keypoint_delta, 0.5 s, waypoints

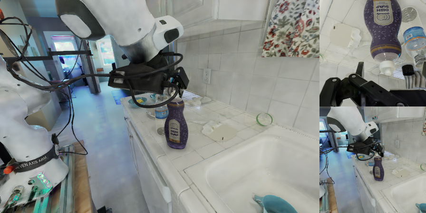R 22 126 417, 32 77 55, -86 -1 51, 88. Camera 376, -3 38 92, 100 7 0

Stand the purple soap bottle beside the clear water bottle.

done
